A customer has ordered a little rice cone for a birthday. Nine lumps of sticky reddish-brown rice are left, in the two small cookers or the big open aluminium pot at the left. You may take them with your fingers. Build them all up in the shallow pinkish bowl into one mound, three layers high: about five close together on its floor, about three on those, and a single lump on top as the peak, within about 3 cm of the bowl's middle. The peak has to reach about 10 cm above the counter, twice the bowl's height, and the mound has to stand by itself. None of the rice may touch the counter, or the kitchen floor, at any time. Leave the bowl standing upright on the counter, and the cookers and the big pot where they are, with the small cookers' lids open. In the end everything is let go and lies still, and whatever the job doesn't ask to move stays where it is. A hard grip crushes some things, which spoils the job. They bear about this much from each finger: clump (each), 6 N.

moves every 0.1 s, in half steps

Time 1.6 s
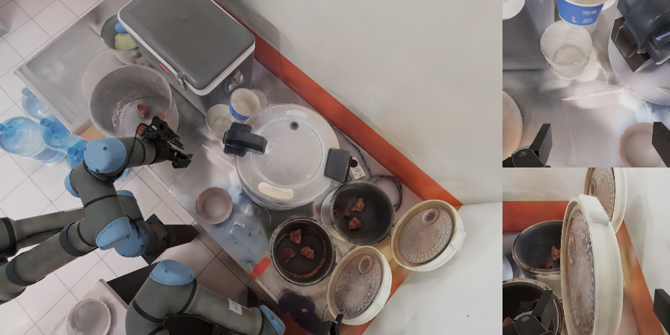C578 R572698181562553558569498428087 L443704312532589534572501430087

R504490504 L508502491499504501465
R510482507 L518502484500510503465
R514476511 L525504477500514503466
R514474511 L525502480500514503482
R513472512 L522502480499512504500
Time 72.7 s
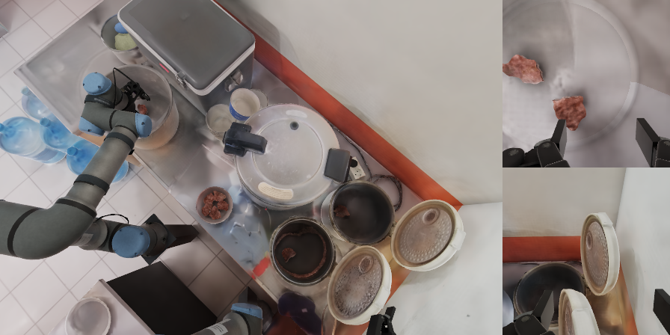C578 R591663195562553558569498428087 L377769362504600503578498438064

L409670500493458510500
L442608492494474506500
L474548492497488503500
L493512496
hold
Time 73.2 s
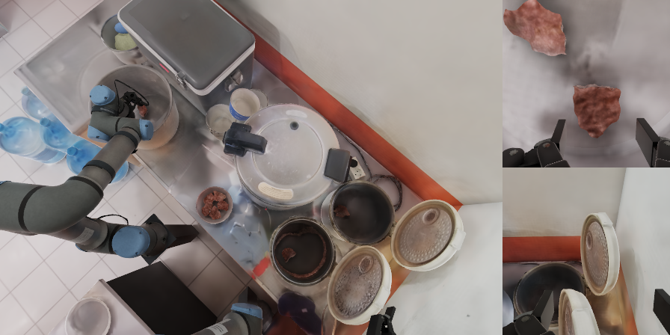C578 R591663195562553558569498428087 L367787361500600500587500451064

hold
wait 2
L502526504
L503572511500502500500
L506592511
L503560506
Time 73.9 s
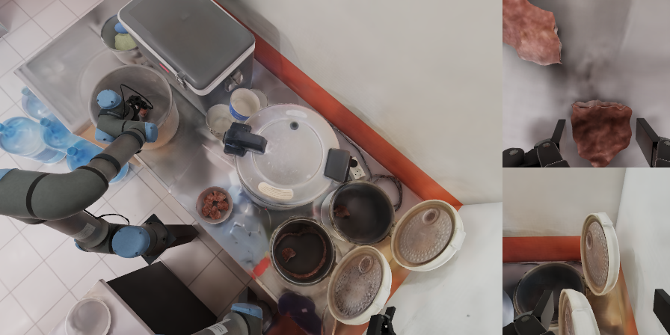C578 R591663195562553558569498428087 L367799363500600500587500451064

L503518500
hold
hold
hold
L500500500500500500478
L500500500500500500478
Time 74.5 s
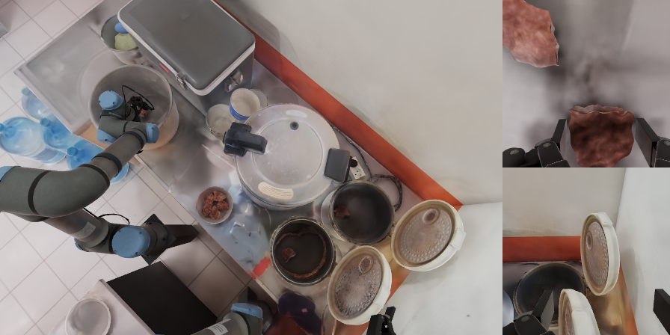C578 R591663195562553558569498428087 L368800363500600500587500451056

L500500500500500500479
L500498500500500500494
hold
hold
L500484500
L501468501
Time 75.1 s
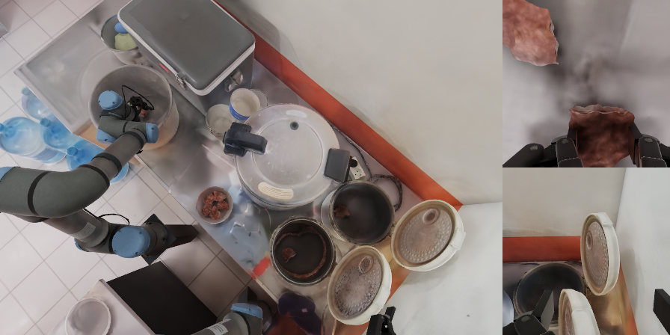C578 R591663195562553558569498428087 L368798362500600500587499451042

L504436501500508500500
L507416501501514501500
L513392498501526501500
L518386498500534503500
L528380494500540503500
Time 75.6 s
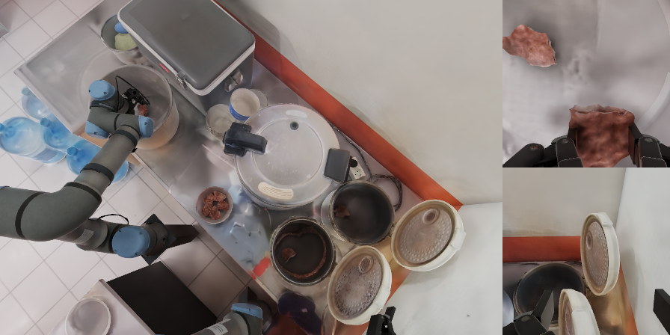C578 R591663195562553558569498428087 L370777362499600499577500436042

L534384491500538503500
L543388483501538501500
L549390480501538501500
L557396472501538501500
L561400467500538503500
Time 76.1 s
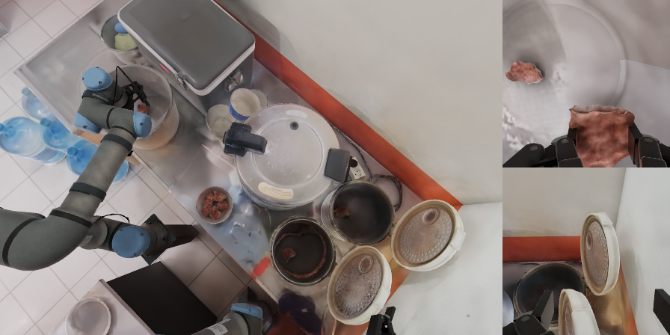C578 R591663195562553558569498428087 L381752357498600500554502416042

L567408461500538503500
L570412459501538501500
L574418451501538501500
L575420447501538501500
L549450466499524501500
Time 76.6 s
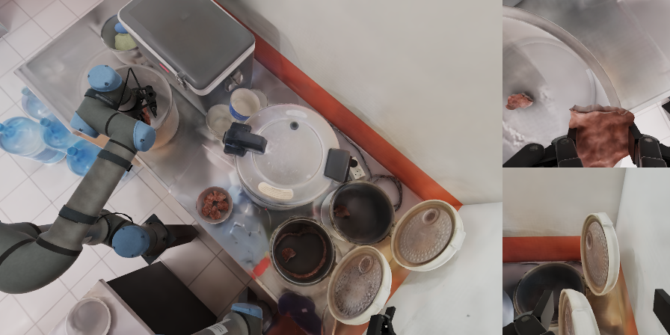C578 R591663195562553558569498428087 L397734346496600501527502404042

L519478488500510500500
hold
hold
hold
hold
L510506495500506500500
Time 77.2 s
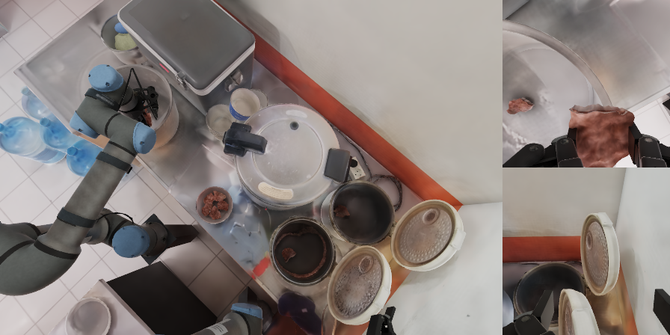C578 R591663195562553558569498428087 L399732345496600501524502403042

L536518485500522500500
L577538465499544499500
L613556445499566499500
L639572420497582500500
L649584396497596500500
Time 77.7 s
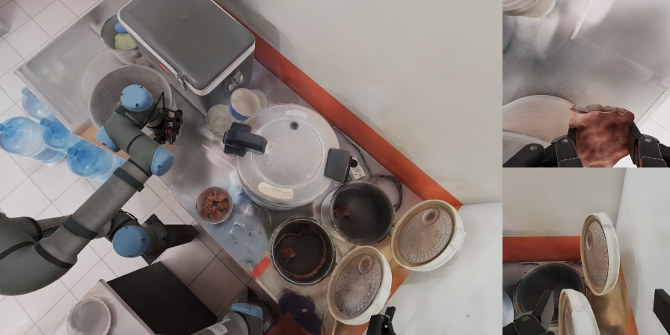C578 R591663195562553558569498428087 L421744334497600502479501402042

L647592372497606500500
L635598355497614497500
L615598344499614499500
L591596343499612499500
L567590348497604500500
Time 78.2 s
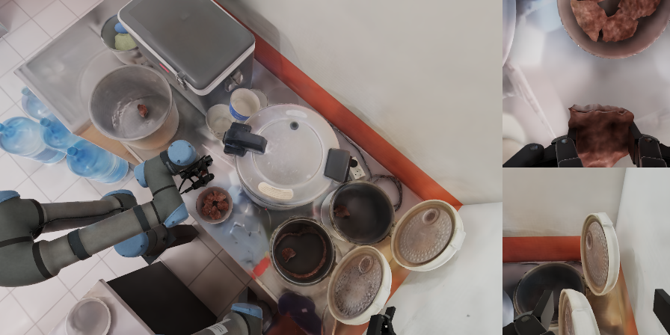C578 R591663195562553558569498428087 L448766300499600501411500455042

L544580363497594500500
L527566385497578500500
L513550413499560499500
L506532448499538499500
L502514477500516500500
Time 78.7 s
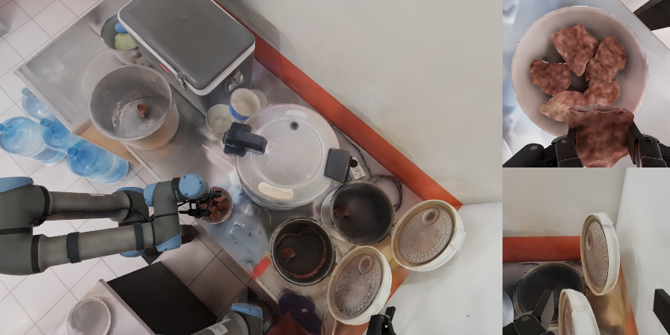C578 R591663195562553558569498428087 L452779279500600500400500504042

L500502494
hold
hold
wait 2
L504518501
L506556503500504500500
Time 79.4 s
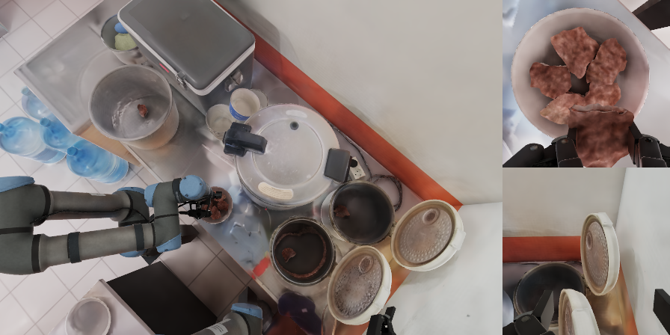C578 R591663195562553558569498428087 L453781279500600500400500505042

L501590501500506500500
L494584500500506500500
L494544500
L497512500
hold
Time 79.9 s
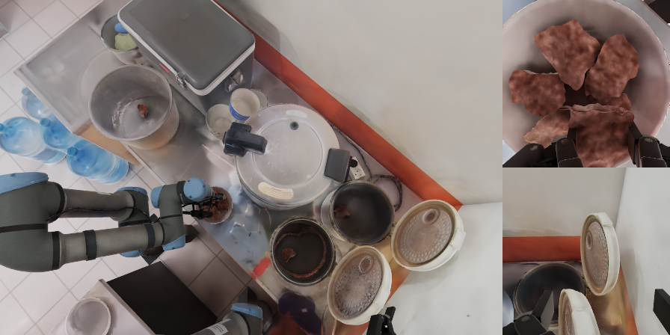C578 R591663195562553558569498428087 L453792279500600500400500508042

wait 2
L500500500500500500509
L500500500500500500509
L500500500500500500508
hold
L500484500
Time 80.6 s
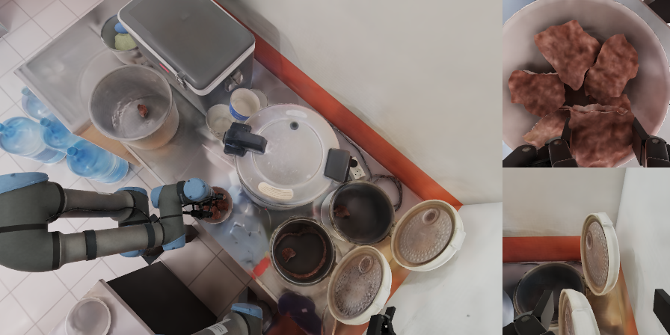C578 R591663195562553558569498428087 L453792279500600500400500508050

L501468499
L507438493500496500500
L512420487500490500500
L529400470500480500510
L541396456501472501510
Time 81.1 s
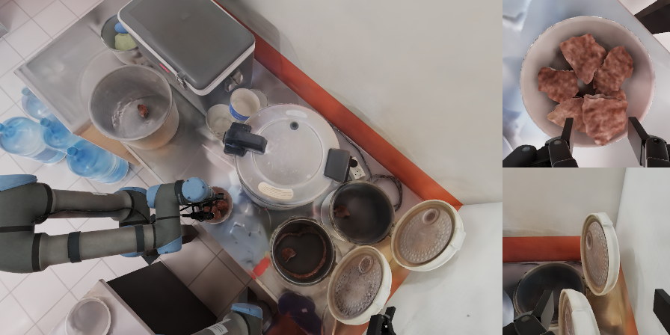C578 R591663195562553558569498428087 L456776275499600500400499500055

L559402443500470503510
L568410440500470503500
L578418436499470501500
L579420437501468501500
L583422441501470501500
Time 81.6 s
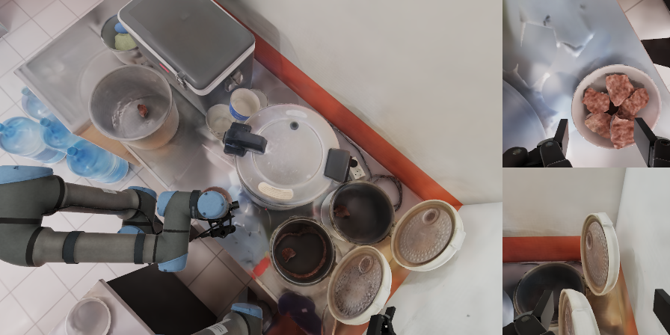C578 R591663195562553558569498428087 L472755261498600500403498475060

L585422445501470501500
L586420450499470501500
L586420450499470501500
L586418452500470503500
L587418455501470501500
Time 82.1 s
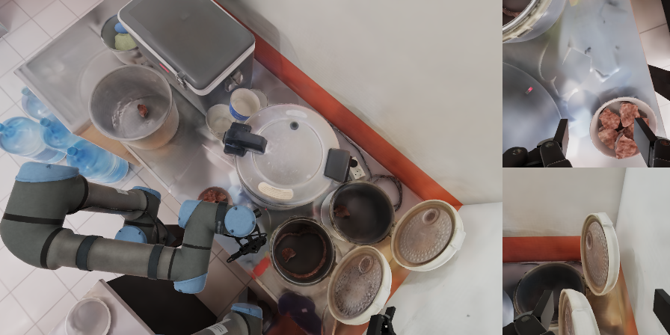C578 R591663195562553558569498428087 L492736250497600500412497452060

L587414461501468501500
L585414462500470503500
L555446477500482503500
L521480490499492501500
hold
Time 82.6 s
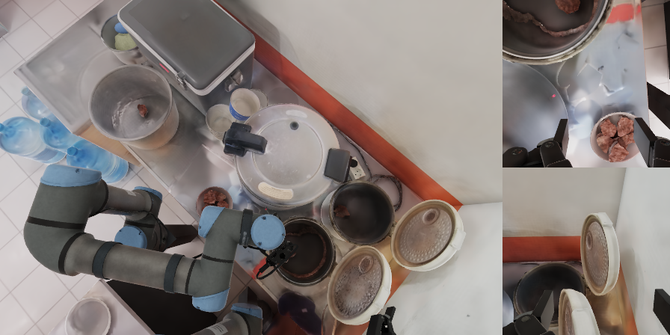C578 R591663195562553558569498428087 L505723244496600499421496439060

hold
L511500500
L538496500501496499500
L581490505500490497500
L622490508501484496500
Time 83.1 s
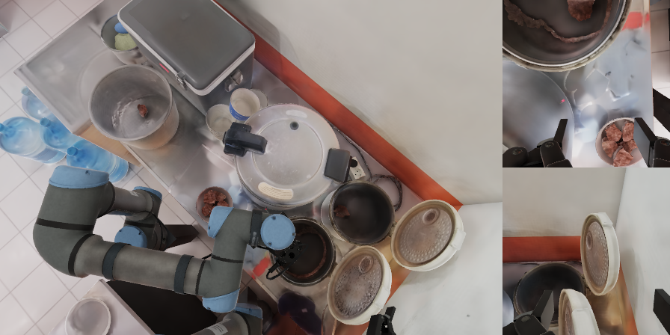C578 R591663195562553558569498428087 L514722245497600499423497436060

L655496514500478494500
L677508519501476493500
L692524530500472494500
L695540539500472494500
L691558546500472494500
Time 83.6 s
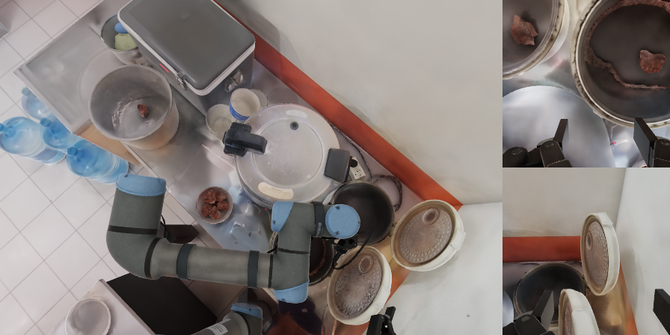C578 R591663195562553558569498428087 L556726251502600499438501422060

L678570550501472493500
L661580554503474494500
L636582554501476496500
L607578550500480497500
L576564539500484497500
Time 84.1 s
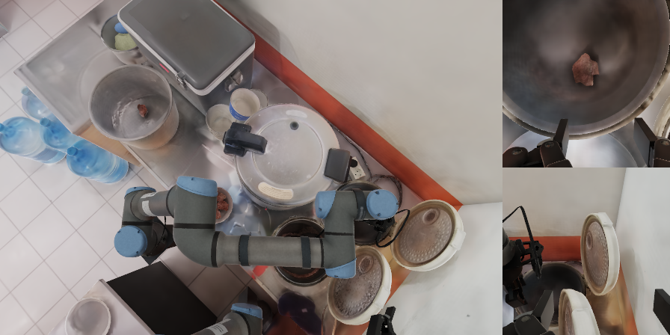C578 R591663195562553558569498428087 L588742263507600501454504411060

L546542524499490499500
L520520511
L506508503
L500506500
L501504499
L501504499
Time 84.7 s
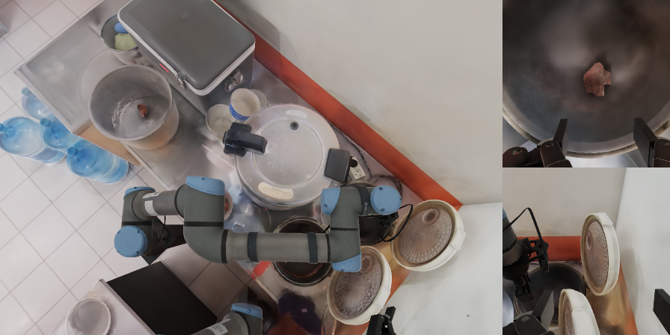C578 R591663195562553558569498428087 L592745265507600501457504410060

L501504499
hold
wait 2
L508536497502494504500
L525614491500482514500
L538684486501470523500
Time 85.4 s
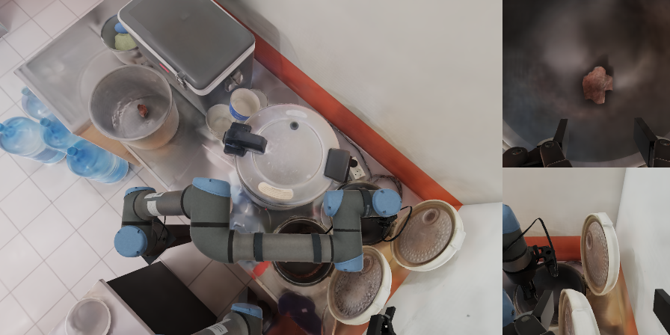C578 R591663195562553558569498428087 L595758264502600501463502407060

L529674486499470521500
L513594493500484511500
L503524497
hold
hold
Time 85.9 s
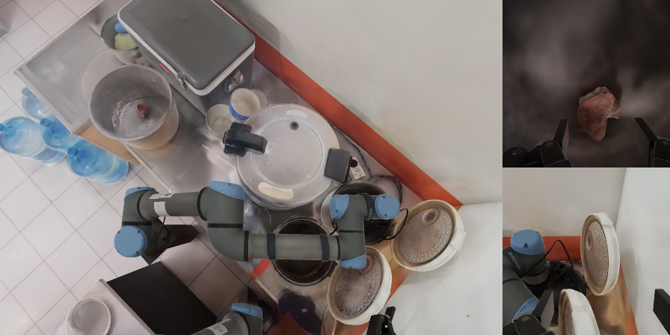C578 R591663195562553558569498428087 L598775262495600501472500404060

hold
hold
L500524500
L497572500
L494590500
L496554502
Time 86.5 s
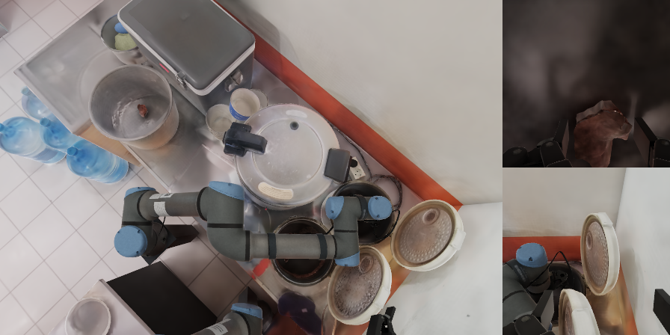C578 R591663195562553558569498428087 L597787262494600501472499404060

L500508500
L501492501
L501492501
L501492501
L501492501
L501492501
L500496500
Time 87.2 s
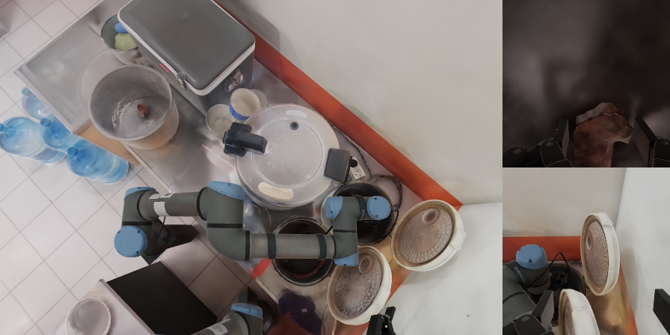C578 R591663195562553558569498428087 L597787262494600501472500404060

hold
hold
hold
hold
L500500500500500500480
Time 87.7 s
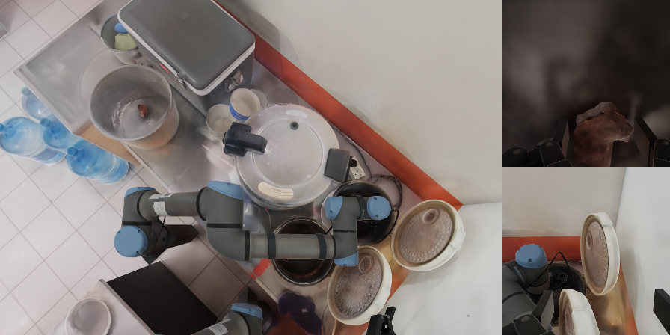C578 R591663195562553558569498428087 L597787262495600501472500404060

L500500500500500500480
L500500500500500500481
L500500500500500500495
hold
hold
L500484500
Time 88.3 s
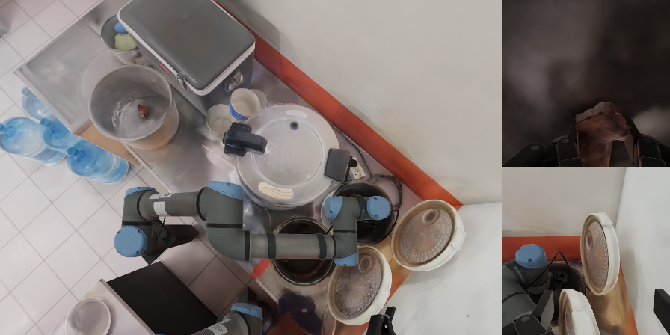C578 R591663195562553558569498428087 L597787262495600501472500404041

L501468501
L504436501500506497500
L507414504498510496500
L503390506498520493500
L499380507500524492500
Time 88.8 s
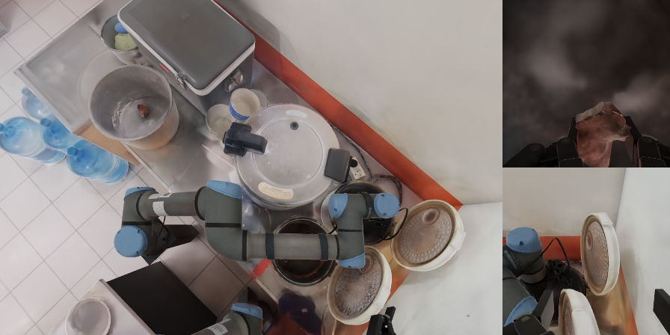C578 R591663195562553558569498428087 L598770263497600501464500407041

L485378505498528490500
L475378503498528490500
L458384498498528490500
L448390494498528490500
L436394489498528490500
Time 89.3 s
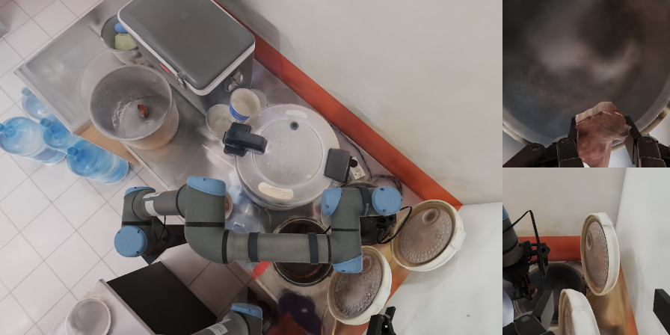C578 R591663195562553558569498428087 L589743263505600500445503417041

L432398485498528490500
L425402484498528490500
L423406479497528489500
L417410477498528490500
L415414477498528490500
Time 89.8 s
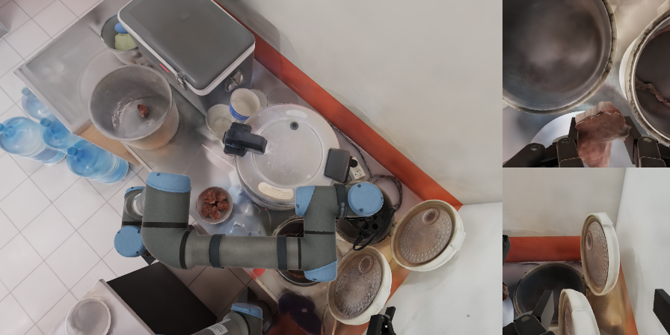C578 R591663195562553558569498428087 L572722259513599496428507431041

L412416477498528490500
L412418477497528489500
L410420473498528490500
L410422473498530490500
L409424471498530490500
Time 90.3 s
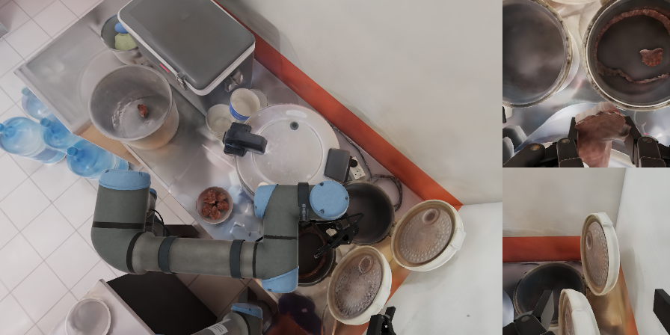C578 R591663195562553558569498428087 L551703254519598491415512449041

L406426471498528490500
L403426471498528490500
L403428471498528490500
L403430471497528492500
L404430470497528492500
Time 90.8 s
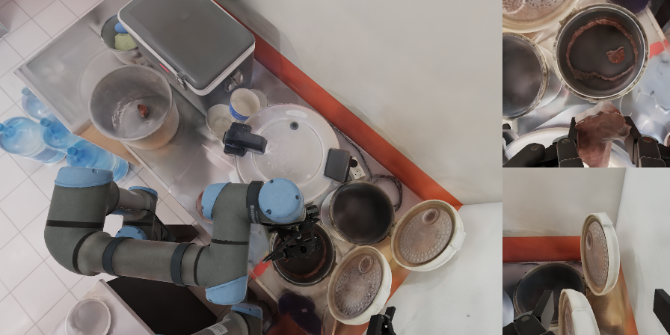C578 R591663195562553558569498428087 L529686248524596485407518469041

L439456480500518494500
L476482491500508497500
hold
hold
hold
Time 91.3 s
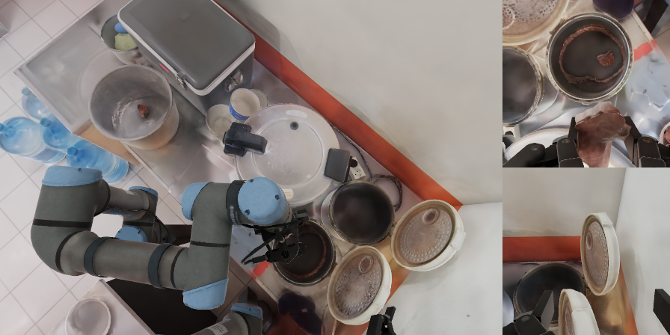C578 R591663195562553558569498428087 L523682246525595483406520474041

hold
L500506500
L492516506
L481534512
L467550518501498501500
L454570522
L443586528502498504500
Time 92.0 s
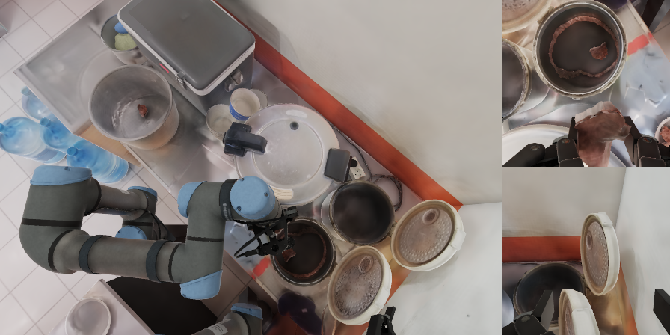C578 R591663195562553558569498428087 L517693249524596484405519474041

L432600532
L420614532502498504500
L407626531502498504500
L398636532503498506500
L390642531502498504500
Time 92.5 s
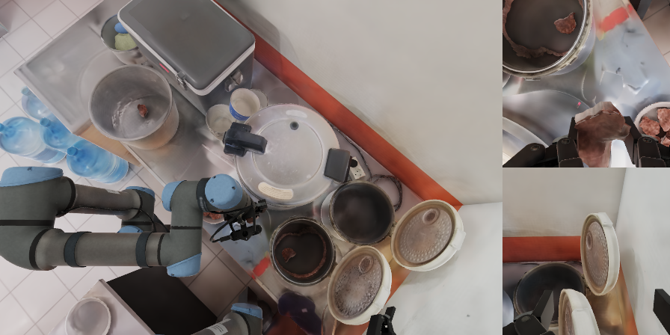C578 R591663195562553558569498428087 L497722257520597485405516473041

L385648528502498504500
L379650526502498504500
L379646520502498504500
L380640519502498504500
L386632513
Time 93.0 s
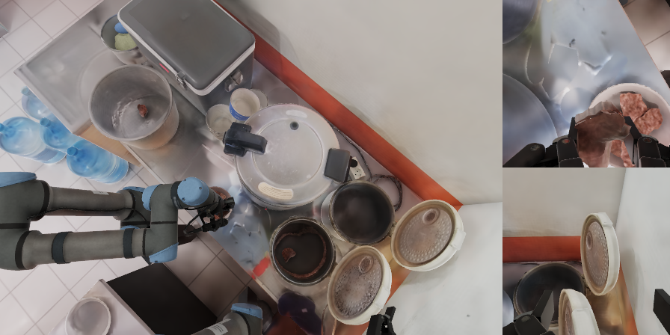C578 R591663195562553558569498428087 L469756262517598487405512471041

L394620510502498504500
L407604508
L422586506
L441564504499498501500
L465538500
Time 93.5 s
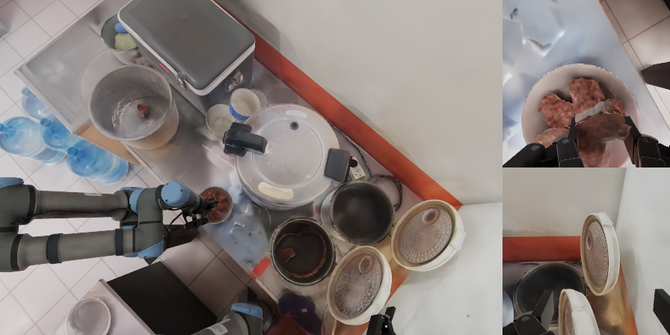C578 R591663195562553558569498428087 L451776263515598487405510470041

L486516500
L497504500
hold
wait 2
L501518501
L503558506500498500500
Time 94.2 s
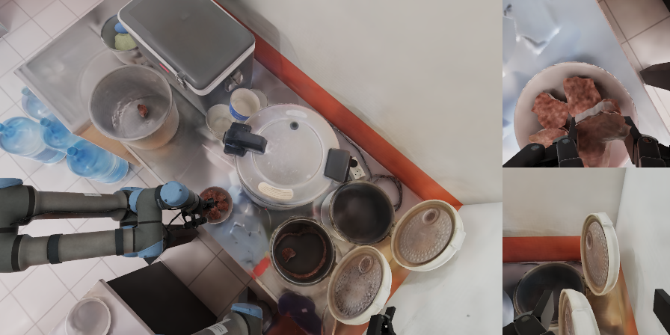C578 R591663195562553558569498428087 L450779264515598487405511470041

L499590510501496501500
L493582507
L493542504
L499512501
hold
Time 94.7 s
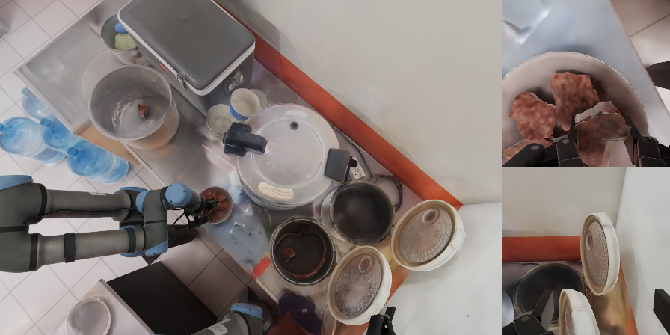C578 R591663195562553558569498428087 L449791265515598488406510468041

hold
hold
hold
L500500500500498500509
L500498500500498500509
L500498500500498500509
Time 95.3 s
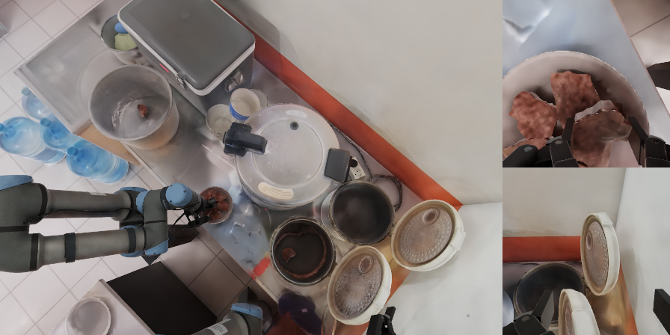C578 R591663195562553558569498428087 L449791265515598488406510467049

hold
L500484500
L500468500
L510438495500506500500
L518420490500510500500
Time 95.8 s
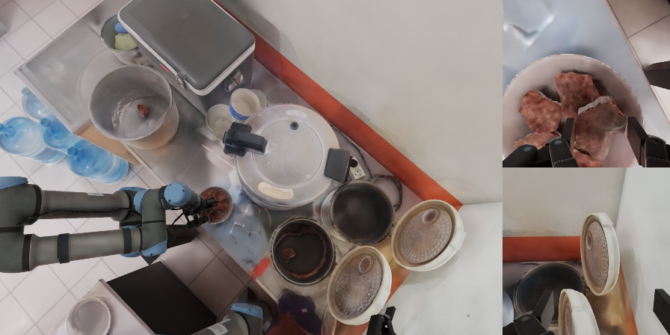C578 R591663195562553558569498428087 L450784264514598488405510469050

L536404476500518500511
L550400468501522501511
L567404459501526501511
L574412457501526501500
L579422454500526503500
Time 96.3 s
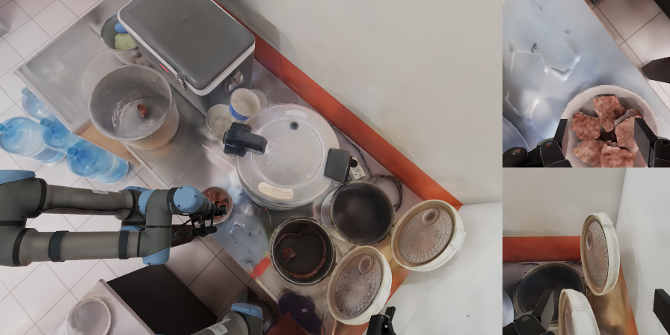C578 R591663195562553558569498428087 L464763256511598486401509487061

L582424454500526503500
L585426454502526504500
L587428455502526504500
L588430457502526504500
L589432458501526501500
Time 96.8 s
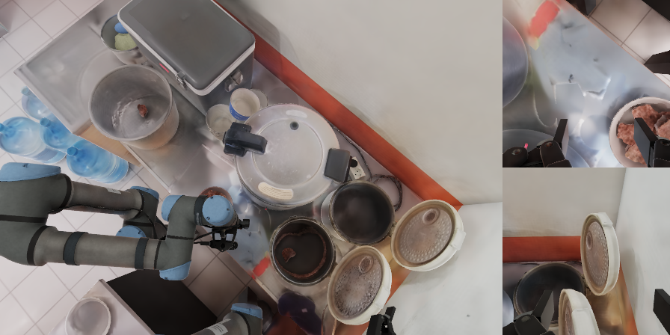C578 R591663195562553558569498428087 L484746246505599485401507508061

L591430459501526501500
L591430462500526503500
L591428465500526503500
L590430467500526503500
L591426471501526501500
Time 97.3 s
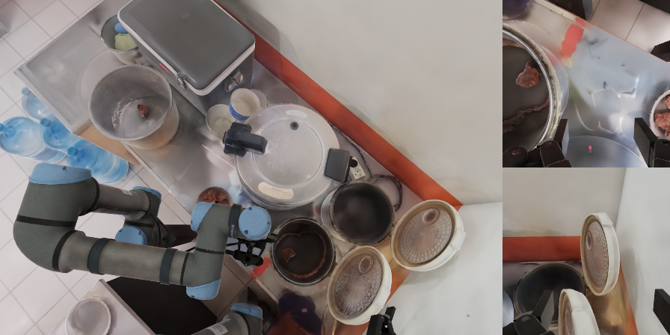C578 R591663195562553558569498428087 L505729238501599485405505529061

L591426474502526504500
L590422478502526504500
L590422481502526504500
L556450490501516501500
L523482497
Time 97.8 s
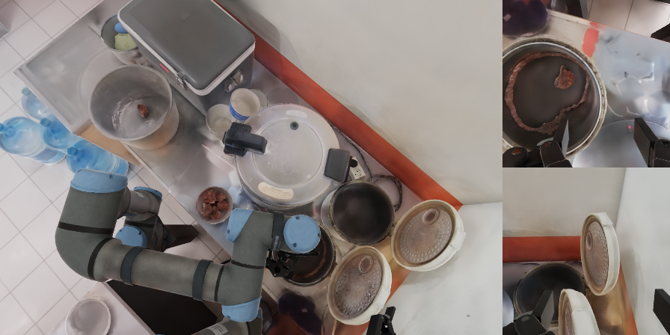C578 R591663195562553558569498428087 L523714234496599487411503546061

L497502500
hold
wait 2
L513524493500504500500
L546592475499518501500
L578686453499538504500
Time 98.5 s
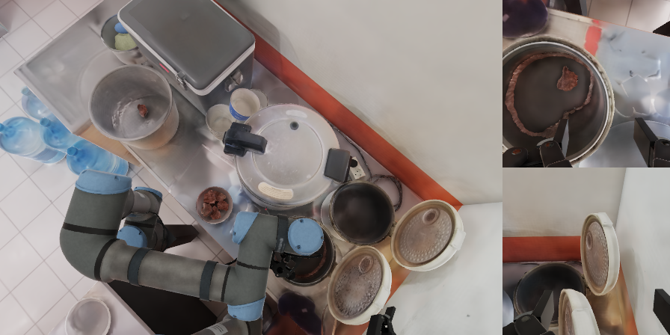C578 R591663195562553558569498428087 L528723231495599487415503552061

L586756435499550507500
L566778433499554507500
L538752445499548507500
L515674464500534506500
L504582484500514503500
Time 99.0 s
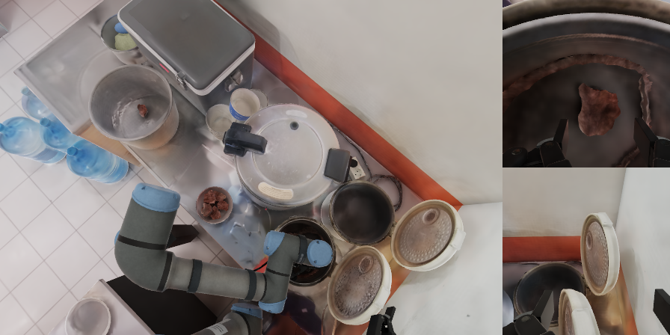C578 R591663195562553558569498428087 L539774219487598489437500578061

L498522496
L499506501
L499504501
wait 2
L496528499
L489572495
